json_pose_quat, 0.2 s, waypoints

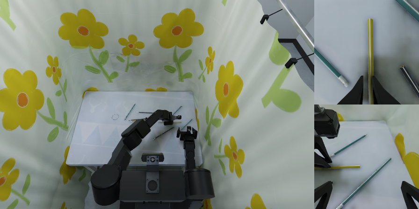R 439 -238 73, 93 -1 -37, -1 -100 -1, 99. L 529 -134 20, 19 -35 -92, -98 0 -20, 12. Camera -105 -10 1269, 54 -1 -84, 0 -100 1
{"right": {"position": [0.439, -0.238, 0.073], "rotation": [0.001, 0.827, -0.008, 0.562], "gripper": 0.099}, "left": {"position": [0.529, -0.134, 0.020], "rotation": [0.054, 0.678, -0.706, 0.197], "gripper": 0.012}}

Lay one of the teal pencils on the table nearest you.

{"right": {"position": [0.440, -0.237, 0.076]}, "left": {"position": [0.531, -0.135, 0.032], "rotation": [0.053, 0.677, -0.707, 0.197], "gripper": 0.014}}
